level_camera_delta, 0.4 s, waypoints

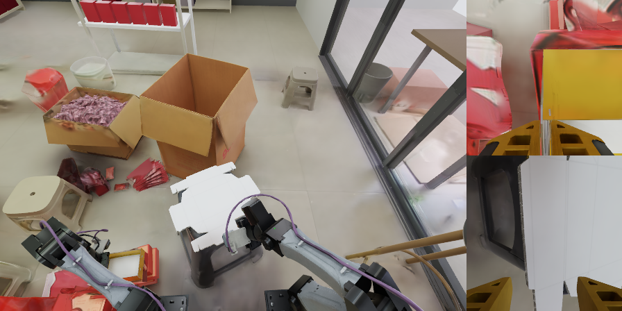R 44 776 288, -39 86 34, -39 -48 78, 43. L -567 1086 234, 2 100 -5, 99 -1 15, 3. Camera 1345, 1 77 63, 100 -2 0

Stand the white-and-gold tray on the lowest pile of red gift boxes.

R500500500500500500501 L500502500500500499539
